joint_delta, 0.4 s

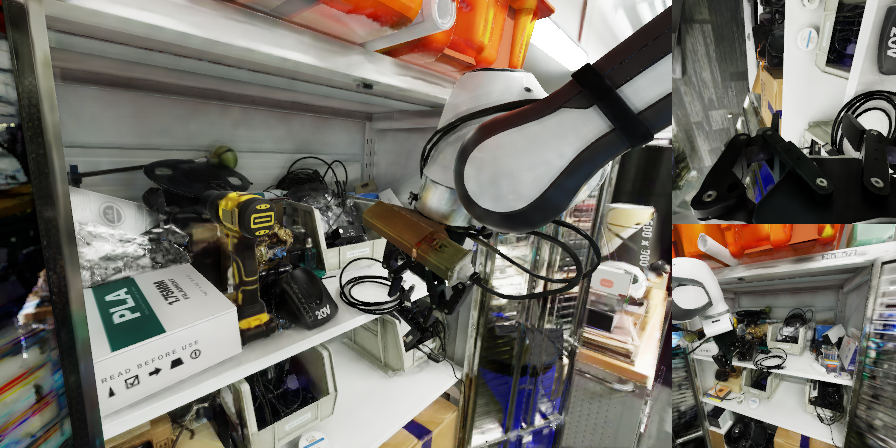R joints -6 -9 19 -138 -4 148 91, 539 115 54, 31 1 -95, 92 26 30, 68. Camera 167 443 286, 87 -45 -21, -45 -89 3

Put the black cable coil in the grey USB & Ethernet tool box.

R449545543536352537804494
